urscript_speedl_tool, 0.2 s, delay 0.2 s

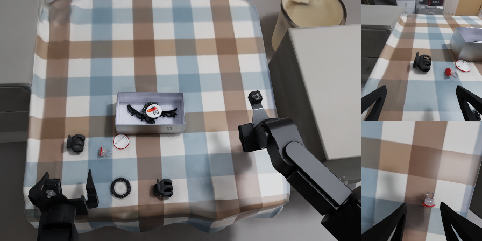R 248 847 326, -9 94 32, 96 0 26, 50. L -212 850 210, -6 35 93, 100 -3 8, 99. Camera 916, 7 92 39, 100 -7 0

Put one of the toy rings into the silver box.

speedl(in_tool([-0.009, 0.005, 0.002, -0.01, -0.02, 0.01]), a=5) # right
rq_move(126) # right
speedl(in_tool([0.000, 0.000, 0.000, 0.00, 0.00, 0.00]), a=5) # left
rq_move(2) # left
